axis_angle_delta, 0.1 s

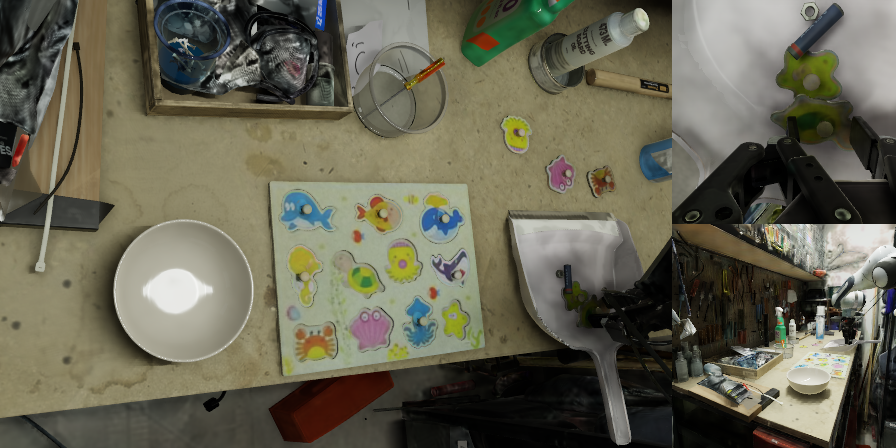R 420 -620 29, -2 5 -100, 57 -82 -5, 44. Camera 444 203 715, 13 -48 -87, -6 -88 48

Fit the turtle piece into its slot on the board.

position: 0.0 -0.1 -0.6; rotation: -0.50 -0.60 0.63 1.4; gripper: 4.4
